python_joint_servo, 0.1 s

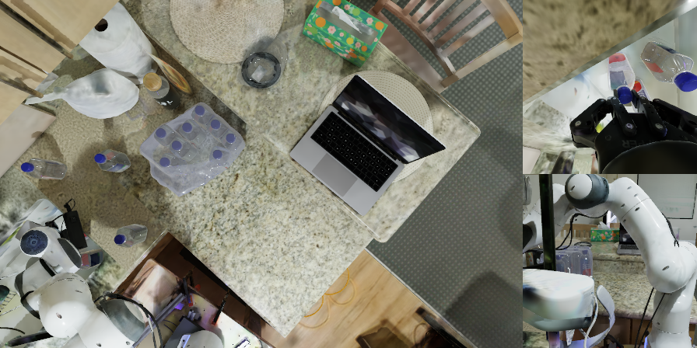R joints 60 43 26 -110 3 160 -66, 665 -18 172, 21 27 -94, -79 61 0, 31. Camera 152 -590 1481, 3 -4 -100, -82 -57 0
arm.servo_j([1.047, 0.742, 0.447, -1.923, 0.050, 2.787, -1.149])
arm.gripper.move(0.031)

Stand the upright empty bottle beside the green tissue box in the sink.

arm.servo_j([1.047, 0.742, 0.447, -1.923, 0.050, 2.787, -1.148])
arm.gripper.move(0.006)
